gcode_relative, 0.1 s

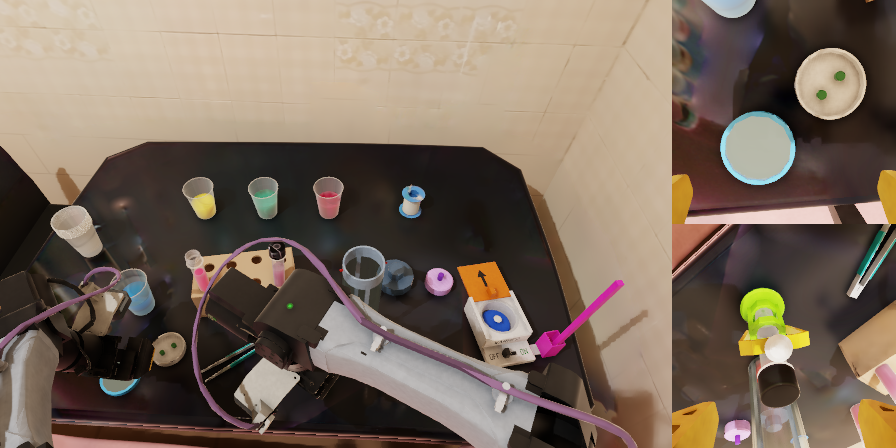R 187 36 184, 29 4 -96, 52 83 19, 68. L 204 357 101, 35 -2 -94, -6 -100 0, 93. Camera -61 -31 788, 64 4 -77, 7 -100 0

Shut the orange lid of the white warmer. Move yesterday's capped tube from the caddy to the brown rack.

T1 G91 G1 X-4.6 Y-8.6 Z2.0 A0.4 B0.3 C-1.2 S68.2
T2 G91 G1 X0.2 Y-10.5 Z8.1 A0.1 B-0.2 C-0.9 S93.0
